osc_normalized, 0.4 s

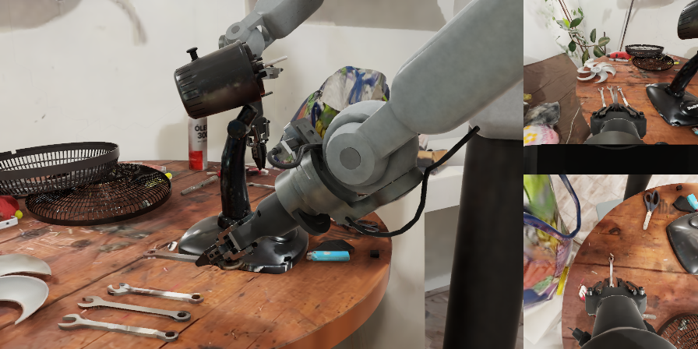R 495 -281 59, -17 4 -99, 22 98 0, 21. L 422 376 105, 76 -22 -61, -27 -96 2, 14. Camera 205 997 411, 21 -94 -28, -97 -22 1

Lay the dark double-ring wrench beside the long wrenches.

[-0.001, 0.000, 0.001, 0.000, 0.000, 0.000, 0.55, 0.389, 0.349, -0.277, -0.011, -0.073, 0.340, 1.00]
